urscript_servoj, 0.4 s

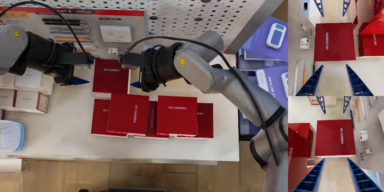R joints -65 -36 56 -73 91 -61 42, 437 29 108, 1 57 -82, 100 -3 0, 51. L joints -65 58 -66 -65 -59 -65 -6, 439 179 109, -2 -57 -82, -100 3 0, 51. Camera 198 -8 994, 19 1 -98, 4 -100 0
servoj([-1.1332, -0.6278, 0.9735, -1.2778, 1.5843, -1.0584, 0.7324]) # right
rq_move(127) # right
servoj([-1.1300, 1.0096, -1.1538, -1.1376, -1.0350, -1.1310, -0.0984]) # left
rq_move(127) # left

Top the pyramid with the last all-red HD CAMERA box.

servoj([-1.1126, -0.5977, 0.9833, -1.2290, 1.5897, -1.0319, 0.6935]) # right
rq_move(129) # right
servoj([-1.1095, 0.9729, -1.1600, -1.0918, -1.0423, -1.1153, -0.0635]) # left
rq_move(129) # left
